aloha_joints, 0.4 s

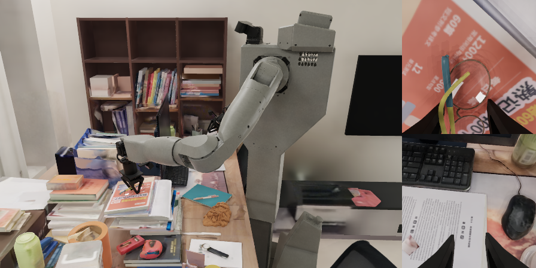R joints 31 -65 0 112 -49 -22 9, 457 -375 179, 63 37 -68, 51 -86 0, 32. L joints 20 63 -35 -91 -23 -12 81, 499 450 161, -7 -7 -99, -89 45 3, 44. Camera -221 1412 849, 36 -87 -34, -92 -38 0
[0.352, 1.094, -0.612, -1.580, -0.407, -0.205, 1.413, 0.49, 0.549, -1.127, -0.009, 1.955, -0.851, -0.391, 0.164, 0.36]

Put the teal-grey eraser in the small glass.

[0.357, 1.084, -0.610, -1.572, -0.411, -0.215, 1.408, 0.44, 0.549, -1.127, -0.009, 1.956, -0.851, -0.391, 0.163, 0.36]
